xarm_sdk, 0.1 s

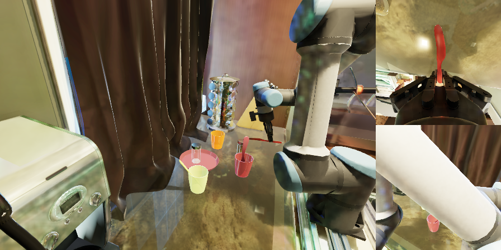R 240 -369 62, -31 -6 -95, 27 -96 -2, 12. Camera 213 622 504, 44 -81 -39, -88 -48 1
arm.set_servo_cartesian([239.6, -369.0, 62.1, -178.6, 18.3, 16.2])
arm.set_gripper_position(118)

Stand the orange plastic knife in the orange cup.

arm.set_servo_cartesian([274.7, -352.0, 72.7, -173.9, 14.2, 10.9])
arm.set_gripper_position(0)
